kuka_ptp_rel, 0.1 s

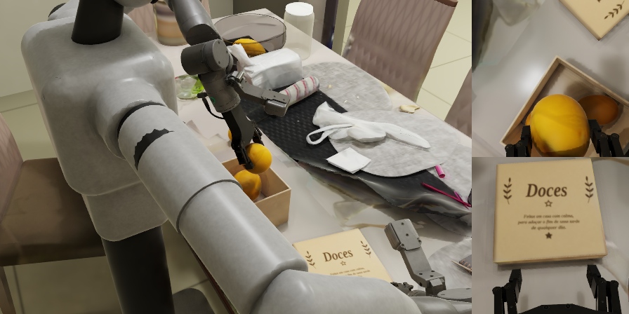R joints 42 83 -75 -77 44 -19 61, 337 -379 84, 17 68 -71, 97 -25 0, 72. L joints -105 28 109 -130 -143 28 58, 288 -12 183, 32 -25 -91, -78 -62 -10, 63. Camera -147 -702 830, 38 68 -63, 87 -49 0

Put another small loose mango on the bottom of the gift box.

R: GRIP(72.4)
L: PTP_REL {A1 1.16, A2 -0.26, A3 -0.33, A4 0.10, A5 0.63, A6 -0.49, A7 0.66}
L: GRIP(43.4)
